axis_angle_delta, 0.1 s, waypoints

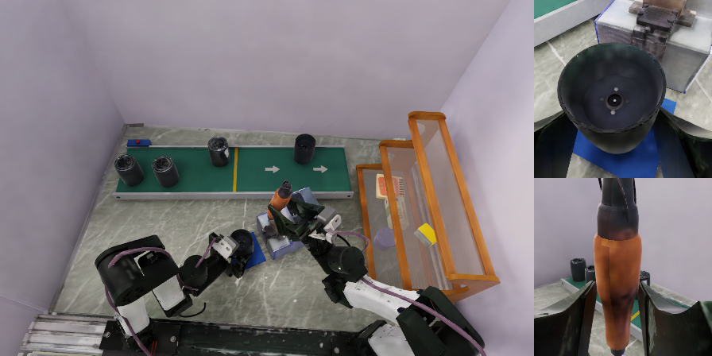R 282 -44 290, 61 65 46, 72 -69 2, 39. L 255 62 51, 78 -61 -15, -61 -79 0, 69. Camera -101 -22 985, 54 2 -84, 6 -100 2

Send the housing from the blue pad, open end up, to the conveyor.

right position: -0.4 0.2 -5.1; rotation: -0.61 0.78 0.14 7.6; gripper: 2.0
left position: 0.0 0.0 0.0; rotation: 0.41 -0.90 0.11 0.5; gripper: 5.5
